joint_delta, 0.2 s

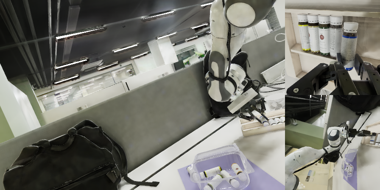R joints 13 56 -34 -94 7 131 37, 582 -252 37, -28 -34 -90, 75 51 -43, 22. Camera 51 592 415, 88 -47 -6, -46 -81 -37

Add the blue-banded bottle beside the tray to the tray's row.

R505491499485499505498478
